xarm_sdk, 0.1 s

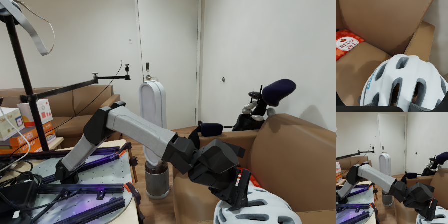R 582 -207 102, 80 25 -54, 40 -90 19, 59. Camera 351 -575 508, 8 95 -30, 100 -10 -3
arm.set_servo_cartesian([581.6, -206.5, 101.7, 160.6, -55.0, 40.3])
arm.set_gripper_position(673)

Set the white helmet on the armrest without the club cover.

arm.set_servo_cartesian([571.7, -196.9, 130.1, 160.5, -55.0, 40.2])
arm.set_gripper_position(692)
